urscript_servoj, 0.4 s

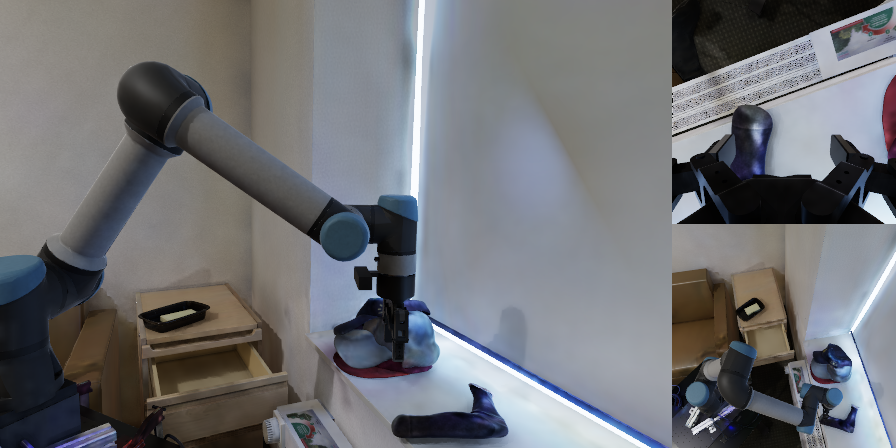R joints -244 -55 89 -124 -90 -185, 410 -547 191, 0 -1 -100, 86 50 -1, 85. Camera -384 -817 548, 88 45 -13, 45 -89 2
servoj([-4.2641, -0.9555, 1.5499, -2.1662, -1.5768, -3.2208])
rq_move(0)

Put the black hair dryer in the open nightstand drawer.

servoj([-4.3354, -0.7396, 1.1381, -1.9694, -1.5728, -3.2215])
